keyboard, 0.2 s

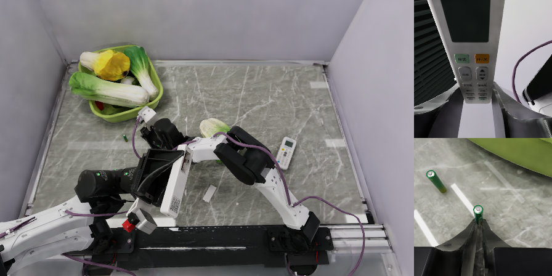R -203 941 561, -73 38 56, 60 -2 80, 9. L -39 561 272, 86 -49 -14, 49 87 -8, 35. Camera 961, 2 86 51, 100 -3 0

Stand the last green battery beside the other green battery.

R> x7 L> x35
